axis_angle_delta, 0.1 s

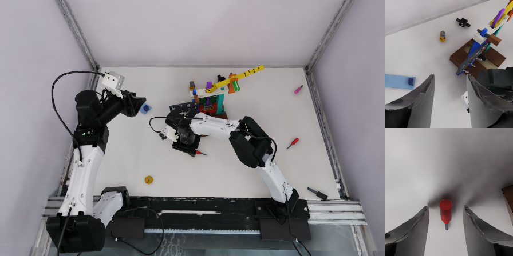R 251 39 17, 3 11 -99, 96 -26 0, 42. L 318 229 320, 82 -55 -14, -54 -83 12, 37. Camera -185 27 990, 49 1 -87, 1 -100 -1

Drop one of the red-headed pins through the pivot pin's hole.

right position: 0.1 0.1 0.2; rotation: 0.36 -0.75 -0.55 0.4
left position: 0.0 0.0 0.0; rotation: -0.05 -0.12 -0.99 0.1
